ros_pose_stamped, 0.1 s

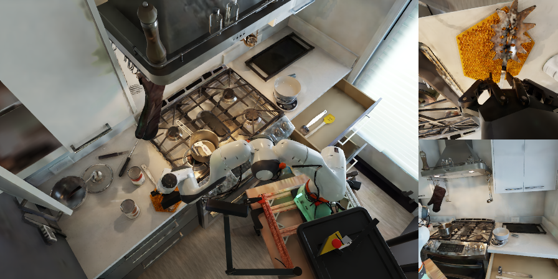R 244 779 25, 25 20 -95, -30 94 12, 44. Camera -319 645 1517, 48 -12 -87, -25 -97 0
pose: {position: {x: 0.2443, y: 0.7786, z: 0.0254}, orientation: {x: -0.143, y: 0.976, z: 0.084, w: 0.142}}
gripper: {position: 0.0445}

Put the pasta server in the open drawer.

pose: {position: {x: 0.2452, y: 0.7849, z: 0.0254}, orientation: {x: -0.151, y: 0.973, z: 0.096, w: 0.144}}
gripper: {position: 0.0043}
